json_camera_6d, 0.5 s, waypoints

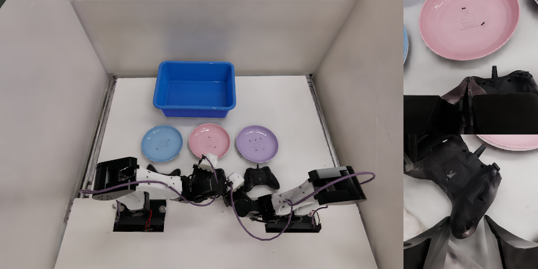R 98 223 939, -57 -47 67, 79 -55 29, 44. L 9 137 955, 20 -61 77, 95 30 -1, 3. Camera 967, -1 -49 -87
{"right": {"position": [0.098, 0.223, 0.939], "rotation": [-0.230, -0.694, -0.682, 0.786, -0.545, 0.290], "gripper": 0.044}, "left": {"position": [0.009, 0.137, 0.955], "rotation": [0.224, -0.734, -0.642, 0.954, 0.301, -0.011], "gripper": 0.003}}

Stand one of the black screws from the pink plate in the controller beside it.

{"right": {"position": [0.098, 0.223, 0.939], "rotation": [-0.230, -0.694, -0.682, 0.786, -0.545, 0.290], "gripper": 0.040}, "left": {"position": [0.028, 0.133, 0.946], "rotation": [0.137, -0.749, -0.648, 0.957, 0.269, -0.108], "gripper": 0.000}}
